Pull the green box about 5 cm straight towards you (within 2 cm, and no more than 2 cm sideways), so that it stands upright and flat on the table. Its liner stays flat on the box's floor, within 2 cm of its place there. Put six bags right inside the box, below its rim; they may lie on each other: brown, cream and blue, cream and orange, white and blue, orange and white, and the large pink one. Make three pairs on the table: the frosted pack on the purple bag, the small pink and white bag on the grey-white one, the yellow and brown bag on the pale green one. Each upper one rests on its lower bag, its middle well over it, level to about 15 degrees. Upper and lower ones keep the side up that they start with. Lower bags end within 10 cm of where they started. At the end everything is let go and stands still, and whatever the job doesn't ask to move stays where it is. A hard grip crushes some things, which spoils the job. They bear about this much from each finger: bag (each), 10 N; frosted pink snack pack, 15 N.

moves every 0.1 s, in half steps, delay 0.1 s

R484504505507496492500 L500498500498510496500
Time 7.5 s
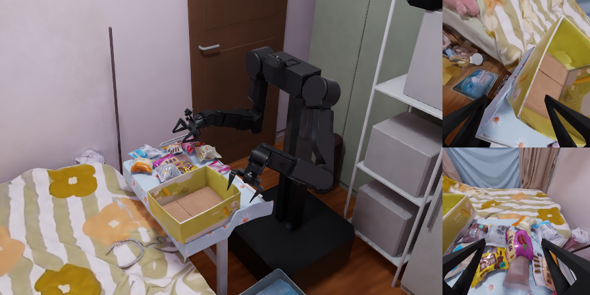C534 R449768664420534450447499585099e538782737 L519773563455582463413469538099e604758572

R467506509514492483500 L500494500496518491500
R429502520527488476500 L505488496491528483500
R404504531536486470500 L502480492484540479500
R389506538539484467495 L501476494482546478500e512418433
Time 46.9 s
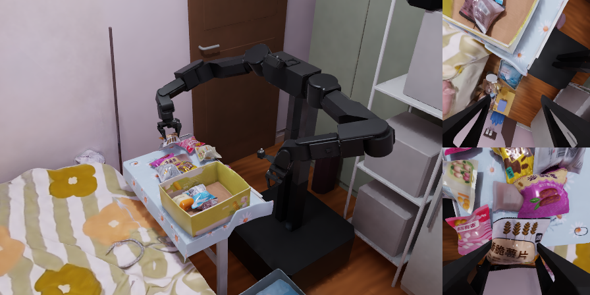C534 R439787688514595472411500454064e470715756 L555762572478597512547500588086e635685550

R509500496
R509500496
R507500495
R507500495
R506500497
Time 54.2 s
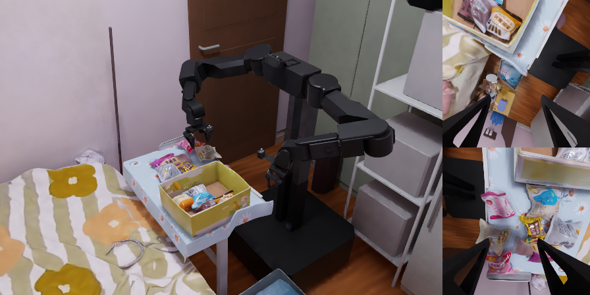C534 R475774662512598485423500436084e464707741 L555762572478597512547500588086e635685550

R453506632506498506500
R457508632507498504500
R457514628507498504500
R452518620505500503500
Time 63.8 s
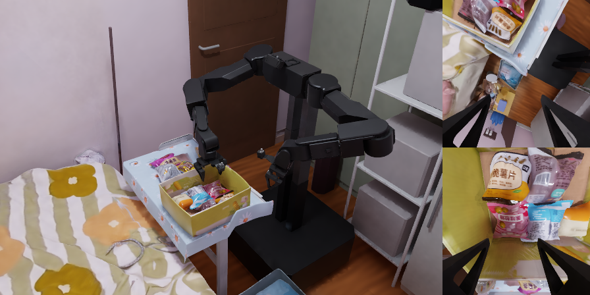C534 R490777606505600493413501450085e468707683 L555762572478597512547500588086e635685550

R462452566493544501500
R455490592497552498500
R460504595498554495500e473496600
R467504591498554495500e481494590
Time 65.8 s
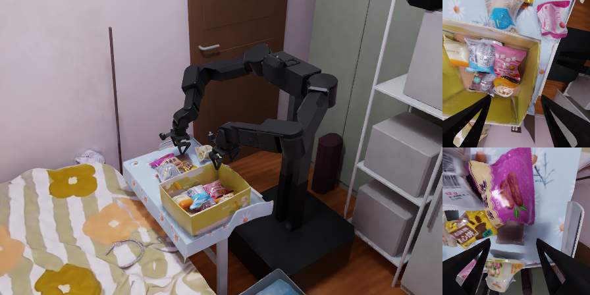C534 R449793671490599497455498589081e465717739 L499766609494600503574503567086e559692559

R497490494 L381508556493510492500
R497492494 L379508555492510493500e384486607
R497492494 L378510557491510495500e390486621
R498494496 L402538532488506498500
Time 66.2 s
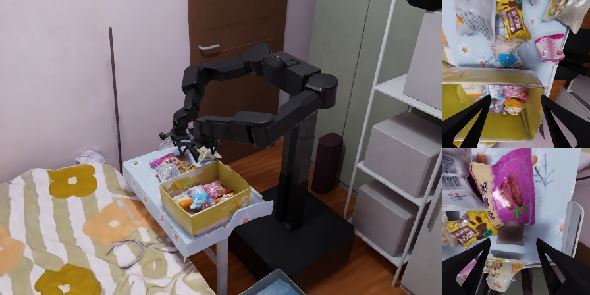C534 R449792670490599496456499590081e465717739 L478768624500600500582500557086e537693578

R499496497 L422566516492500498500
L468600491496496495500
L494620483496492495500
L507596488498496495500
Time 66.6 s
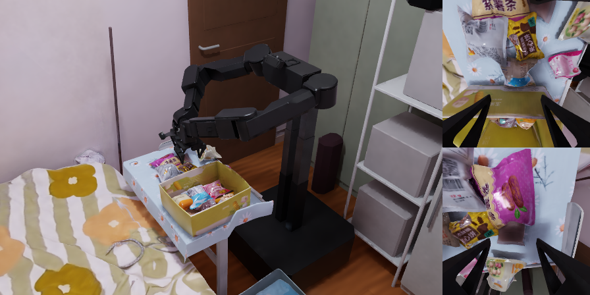C534 R449792670490599496456499590081e465717739 L468783627500600497583501556086e527698592

L504564493
L498530499
L502516497
L503510495
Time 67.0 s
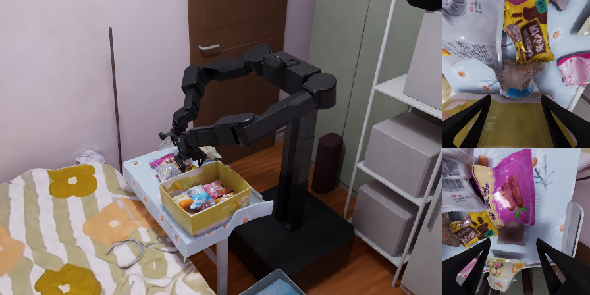C534 R449792670490599496456499590081e465717739 L468790626501600497582501557086e526704594

L504510498
L504510498
L504510500
L503506502
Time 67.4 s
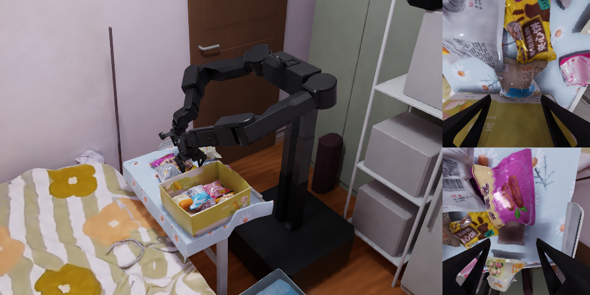C534 R449792670490599496456499590081e465717739 L468791626502600497582500557086e526704594

hold
hold
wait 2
R500522500 L501518498
R499542497501502498500 L499534497497504501500
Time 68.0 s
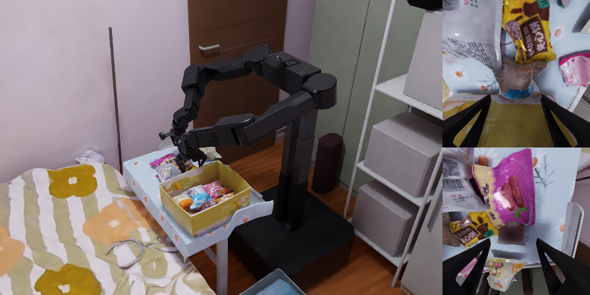C534 R449792669489599494455500589081e465718739 L468791626501600497582501557086e526706595

R502564501 L503550499
R500572504 L503550502
R498560508 L501542498
R497548510 L498534495
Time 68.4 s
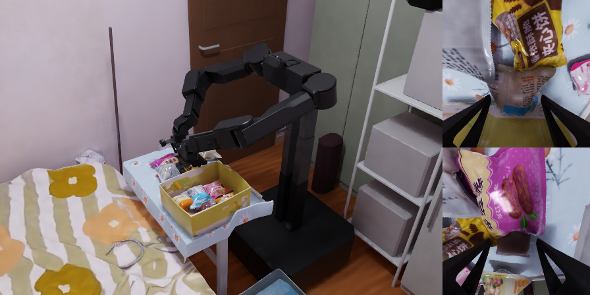C534 R449804669490599495456500590081e466723737 L468801627501600496584501555086e525710598

R496528507502504501495 L498518495500500500495
R497514505503504499495 L500506496500500500495e505516498
R498506503501502498495 L499500497500500500495e507514492
R496504502500500500495 L499500506505496498495
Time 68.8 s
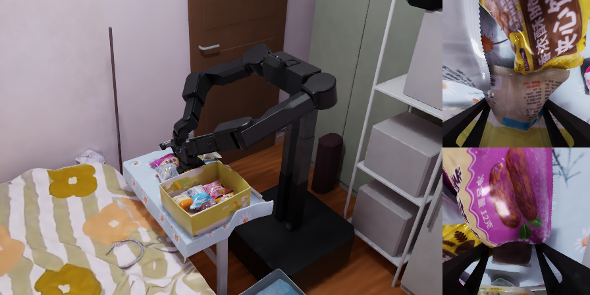C534 R449807669490599495456500590075e467725736 L468804626502600494585502553081e525713600

R497504505502500501495 L497498498503496499495
R498504508502502501495 L495496493502496501495
R499504506502500501495 L497494498502498501495
R500504504500500500495 L499494502502500501495
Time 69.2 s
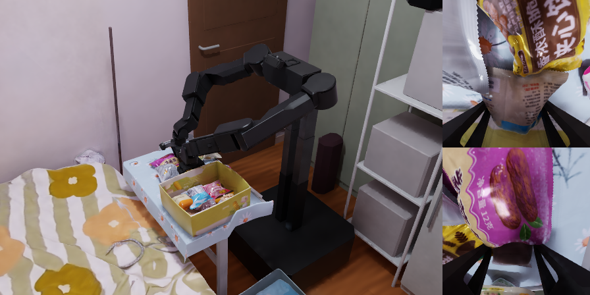C534 R449806669490599495457500590067e467726736 L468804626502600495584501554073e525714600

R500504504500500500495 L500496500500500500495
R499504506502500501495 L501498498500500500495
R495484502500500500495 L497482494500500500495
R489468499500500500495 L494466490500500500495
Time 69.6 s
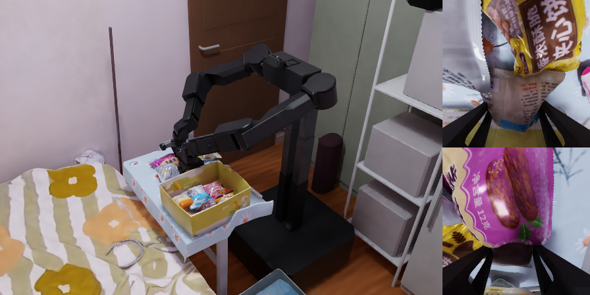C534 R449807669491599496457500590060e466725736 L468804625502600495584501555066e526713599

R490442494499500502495 L492440493502500501495e509478468
R487416495498500503495 L489416496e510466462
R495420493496496502500 L491424504
R504436493496494502500e496476516 L494436506
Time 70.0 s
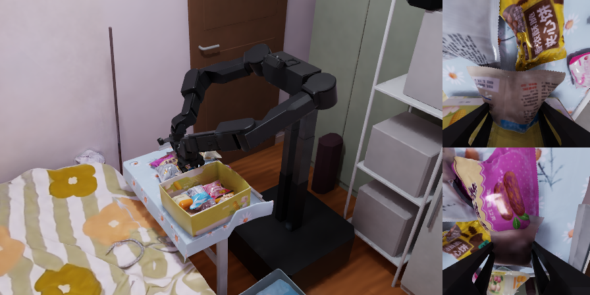C534 R447795669491600496459500591056e465721737 L468792624503600495583500556063e527710594

R509466496e501494510 L500464509
R504482493 L499482506
R505494498 L499492502
R505494498 L498492499
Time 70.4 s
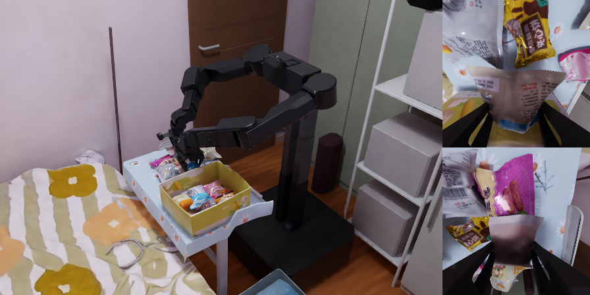C534 R447792669491600496457500590056e465718738 L468789625502600496583500555063e528707592

R505494498 L498492499
R504492498 L498494499
R503494499 L497494501
hold
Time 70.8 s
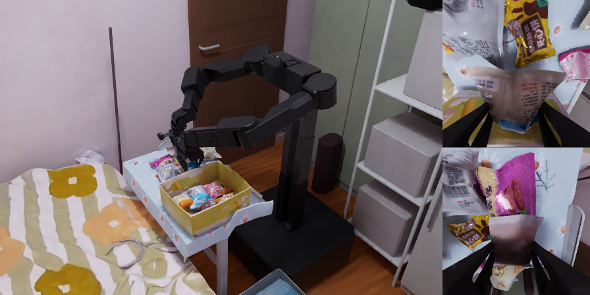C534 R448791668491599495456500590056e465718738 L468788625502600496584501555063e528707592

hold
hold
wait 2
L500476500
L500450500
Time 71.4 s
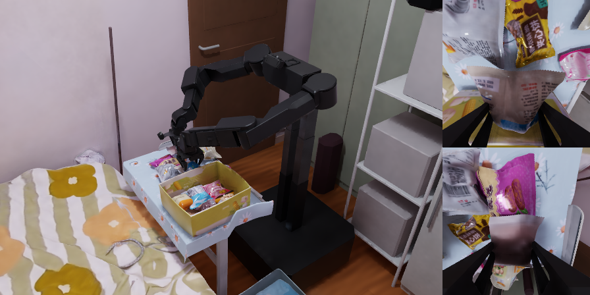C534 R448791668491599495456500590055e465718739 L468787625503600496583500555063e528705591

L495406497
L497380494500498504500
L497398469500480512500
L506430448502464513500e535436446
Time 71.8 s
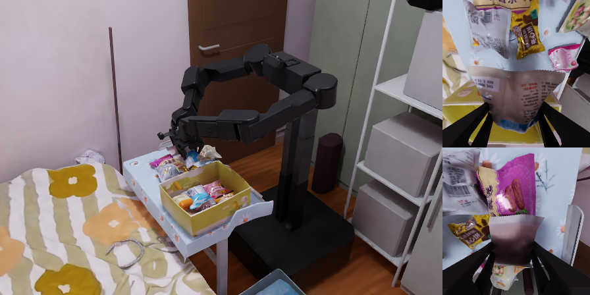C534 R448791668491599495456500590055e465718739 L466766623499600495579504561063e531696585

L521474427503452511500e545456441
L519494410495450513500
L521508418500450512500
L524514422503448511500
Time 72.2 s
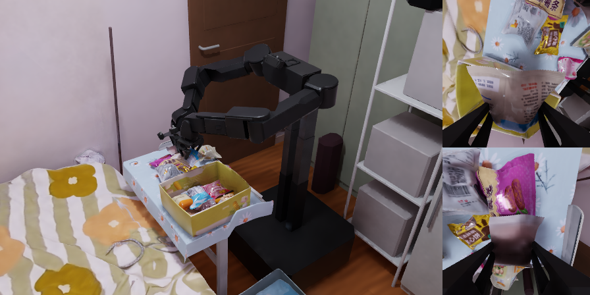C534 R448791668491599495456500590055e465718739 L469761606490599496548508587063e540689574

L522516425505446512500
L523518428505448512500e543514460
L522520429505448512500e539516467
L523518428504446509500
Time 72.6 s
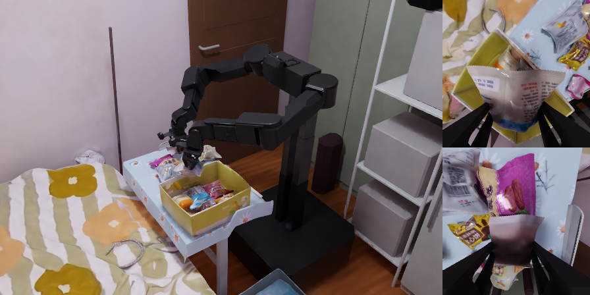C534 R448791668491599495456500590055e465718738 L470760589480598491507511599063e549690566

R490480494500498500500 L524520426506446510500
R480458486500496500500 L521522427506446513500
R454456472500474504500 L523528428507446511500
R435466461499454506500 L519532430507446511500
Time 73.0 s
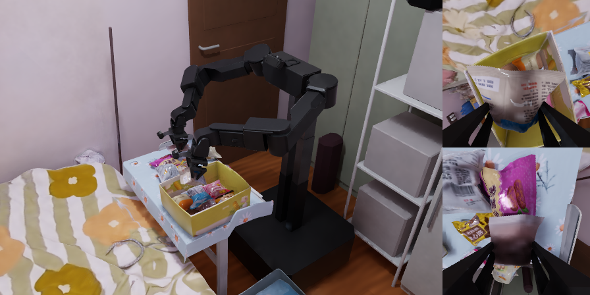C534 R446785664492599492446503584055e464715737 L473760573475595484466507594063e555694561

R430496474505454503500 L515570444505458507500
R429508478505454503500 L514606455504468505500
R446520478502468504500 L518642473504480498500e505606512
R458528485502484504500 L517652491506492494500e499608522
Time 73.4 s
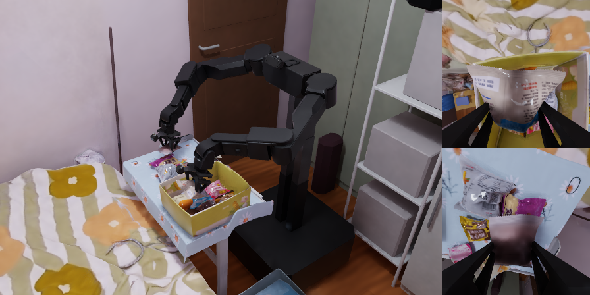C534 R436785659494599490421501562055e462711734 L475774563472594480446502584063e558705560

R477536496504494500500 L512624507505496496500
R487538499 L511592509503496495500
R494524499 L507564504
R501520503 L508558502
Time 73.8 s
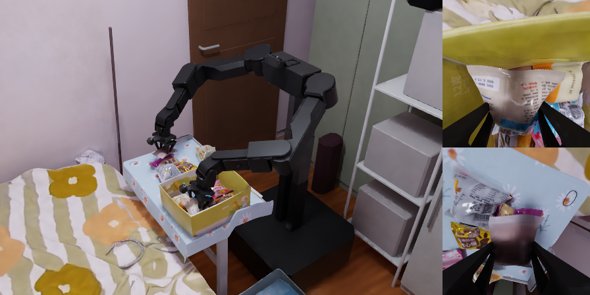C534 R433789658493599490420501560055e462711731 L476791564473594481445501584063e558717563

R500512500 L510546503
R498508499 L509532505
R498508499 L505520503
R498508499 L504518505
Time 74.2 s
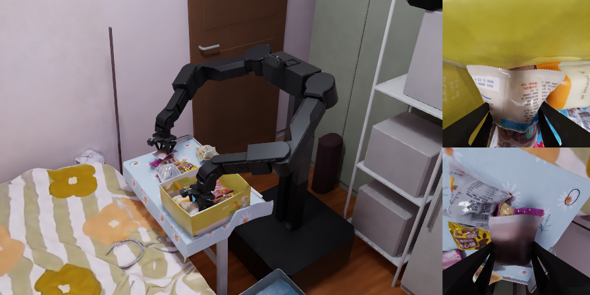C534 R433790659494599491420500560055e462712731 L477795564473594481445501583063e557719564

R498506499 L504518505
L504516505
L503510502
L503504499
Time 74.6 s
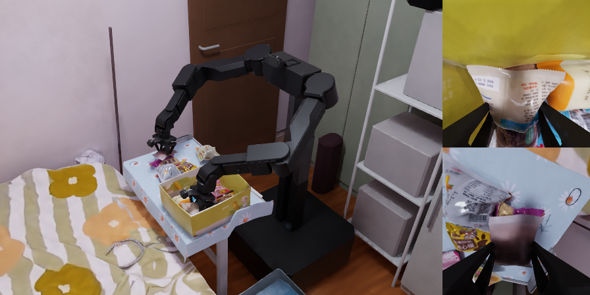C534 R433790659494599491420500560055e462712730 L477797564474595481444501583063e557720564

hold
hold
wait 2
R500500500500500500529 L500500500500500500522
R500500500500500500529 L500500500500500500522
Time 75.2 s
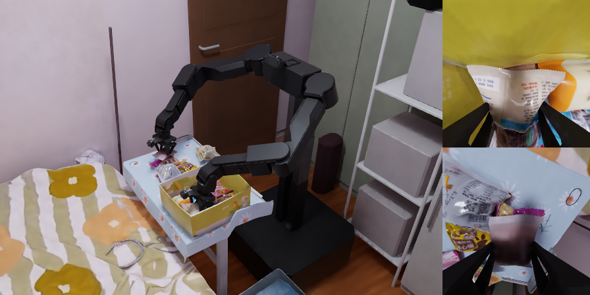C534 R433791659494599491420500560066e462712730 L477797564474595481444501583071e557720564

R495478497500500500518 L496480495500500500513
R489458496 L493462492
R491434492499494502500 L488428489
R497420494498490503500 L482394487497502505500
